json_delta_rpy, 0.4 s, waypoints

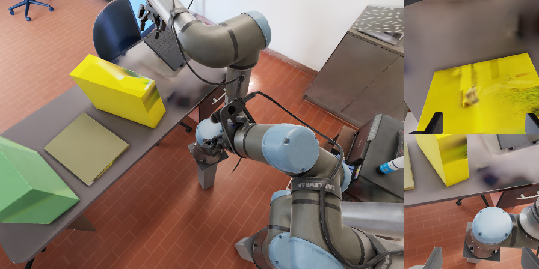R -52 134 352, -2 63 -78, 99 11 6, 88. L -41 745 297, -52 -21 -83, 37 -93 0, 88. Camera -232 -96 881, 23 41 -88, 87 -49 0

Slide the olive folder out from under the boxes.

{"right": {"position": {"x": -126.1, "y": 29.1, "z": 53.8}, "rotation": {"roll": 6.3, "pitch": 2.1, "yaw": 8.3}}, "left": {"position": {"x": -4.9, "y": 1.1, "z": -0.5}, "rotation": {"roll": -0.4, "pitch": 0.5, "yaw": 0.2}}}
